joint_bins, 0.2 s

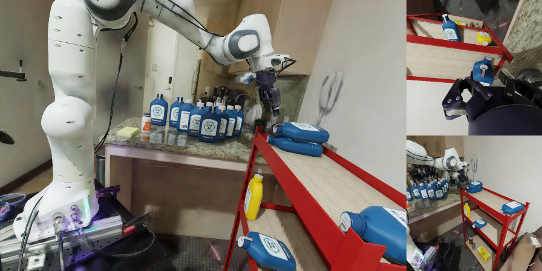R joints -27 1 -4 -106 -6 132 14, 573 -361 253, 32 -30 -90, 69 73 0, 73. Camera -196 -661 342, 75 61 -27, 66 -74 15

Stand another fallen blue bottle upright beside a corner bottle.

126 128 130 128 128 128 128 216
